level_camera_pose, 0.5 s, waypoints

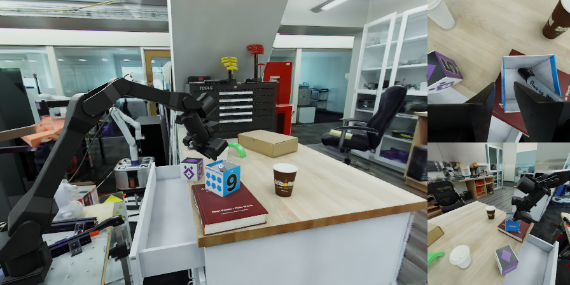R -14 259 721, 36 87 34, 68 1 -74, 26. Camera 414, -1 27 96, 100 3 0
R496565430536587534568501426026

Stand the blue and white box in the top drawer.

R499572432537586534567501426026
